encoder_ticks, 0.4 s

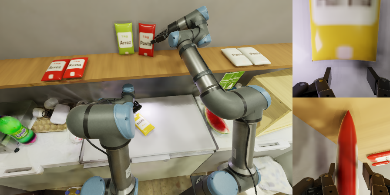R joints -73 -121 -41 -72 139 -218, 725 -15 580, 15 83 -53, -95 27 14, 44. L joints -92 -111 -111 -48 90 136, 540 158 47, 0 0 -100, -67 74 0, 57. Camera -97 59 973, 66 -2 -75, -4 -100 0
1212,668,1579,1233,3628,-427,44,1005,780,785,1503,3071,3591,57

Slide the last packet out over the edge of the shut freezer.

1192,701,1524,1252,3630,-436,4,990,898,704,1472,3071,3092,87
